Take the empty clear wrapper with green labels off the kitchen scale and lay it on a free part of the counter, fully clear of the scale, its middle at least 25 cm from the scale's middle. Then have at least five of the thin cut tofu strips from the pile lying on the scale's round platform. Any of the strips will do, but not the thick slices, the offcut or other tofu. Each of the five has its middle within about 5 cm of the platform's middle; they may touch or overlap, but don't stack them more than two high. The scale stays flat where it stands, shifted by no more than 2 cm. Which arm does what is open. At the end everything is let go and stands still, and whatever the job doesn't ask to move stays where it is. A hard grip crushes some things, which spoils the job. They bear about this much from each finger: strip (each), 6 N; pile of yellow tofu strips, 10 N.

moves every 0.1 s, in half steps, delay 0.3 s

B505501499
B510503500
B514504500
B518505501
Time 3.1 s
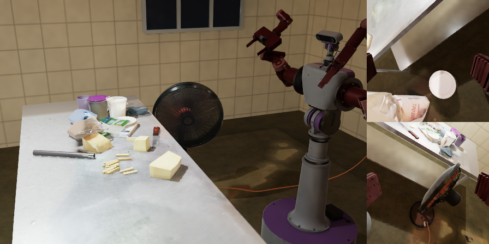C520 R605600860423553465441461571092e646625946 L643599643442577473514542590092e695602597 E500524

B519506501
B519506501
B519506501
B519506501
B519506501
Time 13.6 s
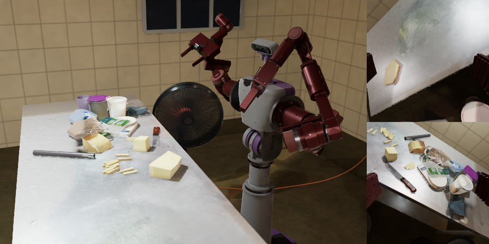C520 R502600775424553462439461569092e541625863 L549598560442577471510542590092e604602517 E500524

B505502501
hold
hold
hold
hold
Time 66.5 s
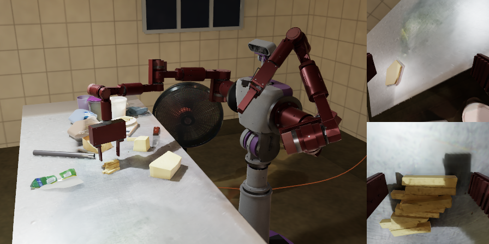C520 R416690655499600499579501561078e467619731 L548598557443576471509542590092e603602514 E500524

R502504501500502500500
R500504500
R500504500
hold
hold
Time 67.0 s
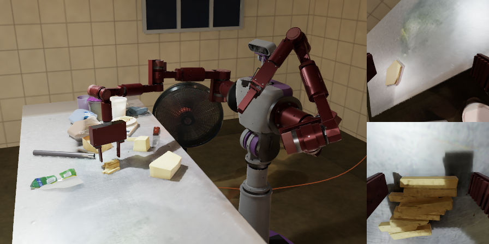C520 R416691655499600499580501560078e466620731 L548598557443576471509542590092e603602514 E500524

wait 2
R499510502
R500518500
R502522501
R502516501
R499508502500502500481
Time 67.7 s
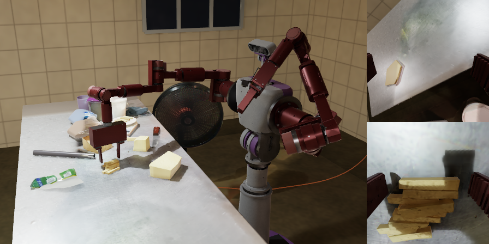C520 R416693655499600499580501560078e466620731 L548598557443576471509542590092e603602514 E500524

R499502502500502500481
R500500500500500500492
hold
hold
hold
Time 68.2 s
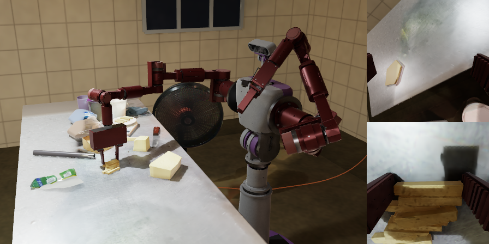C520 R416695655499600499581501559062e466621732 L548598557443576471509542590092e603602514 E500524

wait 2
R500488500
R500476500
R499472502
R499472502
R500470500
R500474500
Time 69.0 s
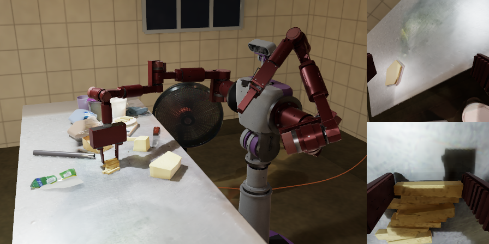C520 R416692656499600500581501559061e466620731 L548598557443576471509542590092e603602514 E500524

R501488498
hold
hold
hold
hold
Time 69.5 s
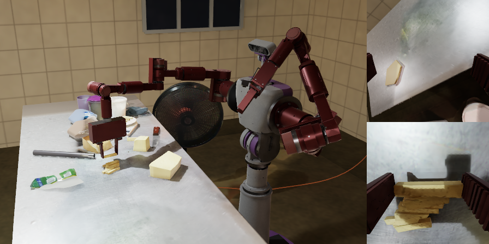C520 R416687656499600500581501559061e466617732 L548598557443576471509542590092e603602514 E500524

R490494511499498502500e498496510
R466482544500494504500e491484533
R437464587502488510500e483468565
R411450633505484513500e481456597
R404444671507480514500e484446623
R411446706508480511500e492442647
R427452733510478507500e506442664
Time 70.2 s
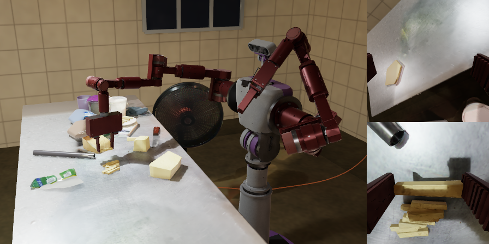C520 R405680671493600500574505567061e465611745 L548598557443576471509542590092e603602514 E500524

R451466749508480502500e522448674
R481484750504482495500e538458677
R512506742502482492500e551470672
R535522716499484488500e560484659
R552534681495486487500e560496635
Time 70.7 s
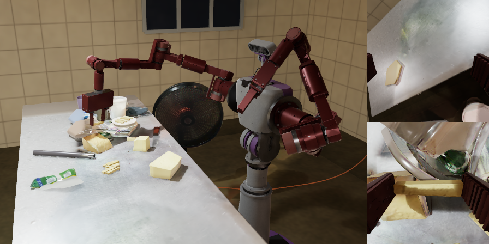C520 R389670731488599505558502581061e467599783 L548598557443577471509542590092e603602514 E500524

R555540641493488488500e556504611
R550534601492492489500e546506581
R533522557494496493500e529506547
R512508521e511502518
hold
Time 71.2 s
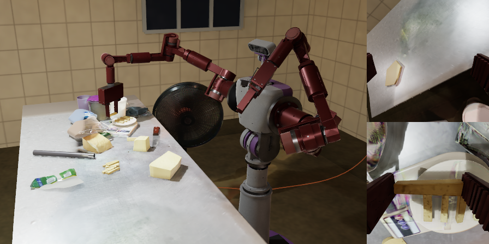C520 R401678775498600501547500588061e479596815 L547598557442577471510542590092e602602514 E500524

hold
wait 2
R505512498
R510522498
R507526499
R502528501
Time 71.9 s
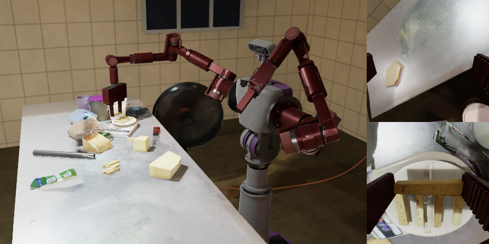C520 R403680777499600499546501589061e483597820 L547598557442577471510542590092e602602514 E500524

R500520500
R500508500500500500505
R500500500500500500505
hold
hold
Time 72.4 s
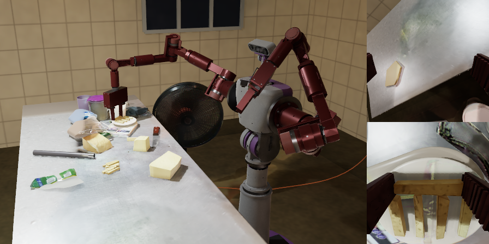C520 R404685777499600499546501589064e483598821 L547598557442577471510542590092e602602514 E500524

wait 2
R500488500
R500476500
R498472499
R498480499
R498480499500500500526
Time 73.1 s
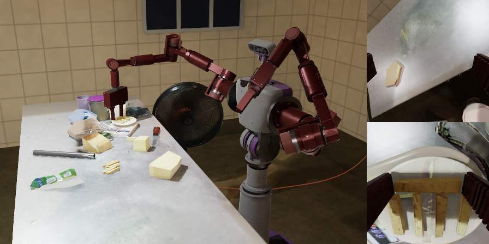C520 R404683778500600499547501588066e483598821 L547598557442577471510542590092e602602514 E500524

R500474500500500500526
R501470498500500500508
R499470497
R498472499
R498472499
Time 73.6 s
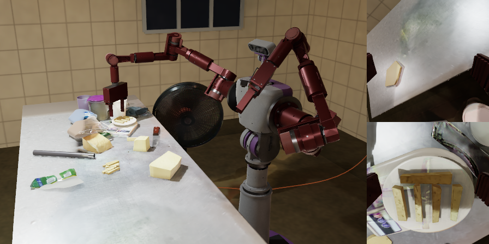C520 R404677778500600500547500588092e484596821 L547598557442577471510542590092e602602514 E500524

R501472498
R501470498
R498470499
R498470499
R500472500
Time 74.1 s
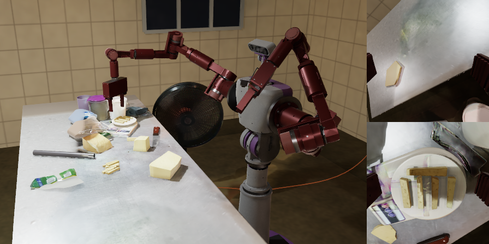C520 R404669778500600500547500588092e484593820 L547598557442577471510542590092e602602514 E500524

R501472498
R499472497
R498478499
R498490499
hold
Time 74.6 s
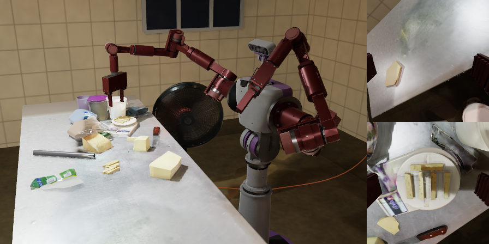C520 R404661778500600500547500588092e485591818 L547598557442577471510542590092e602602514 E500524

hold
hold
hold
hold
hold
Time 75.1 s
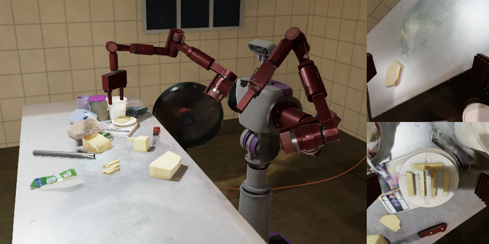C520 R404660778500600500547500588092e485590818 L547598557442577471510542590092e602602514 E500524

hold
hold
hold
hold
hold
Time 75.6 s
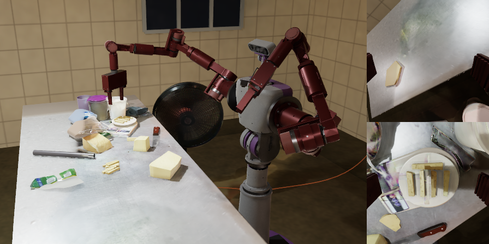C520 R404660778500600500547500588092e485590818 L547598557442577471510542590092e602602514 E500524

hold
hold
hold
hold
hold
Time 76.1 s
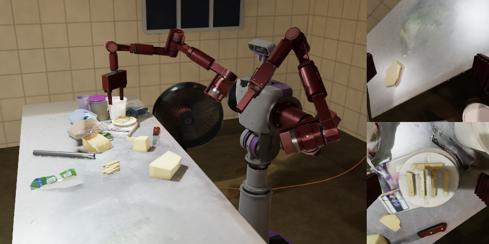C520 R404660778500600500547500588092e485590818 L547598557442577471510542590092e602602514 E500524

done
